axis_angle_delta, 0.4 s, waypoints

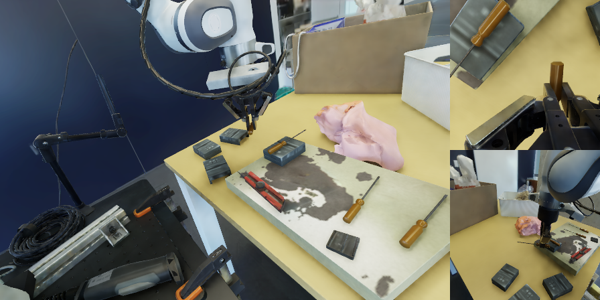R 628 100 116, 3 2 -100, -67 74 0, 13. Camera 294 -361 377, 39 78 -49, 81 -55 -22

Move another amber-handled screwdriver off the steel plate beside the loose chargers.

position: -0.2 1.9 -4.9; rotation: -0.25 0.21 0.94 6.1; gripper: 0.0
